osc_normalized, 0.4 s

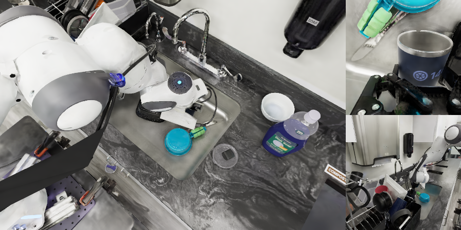R 646 -130 -89, 29 10 -95, -31 95 0, 88. Camera 247 -390 773, 34 29 -89, 64 -77 -1

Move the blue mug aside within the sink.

[0.002, -0.002, 0.002, -0.002, 0.008, 0.003, -0.50]
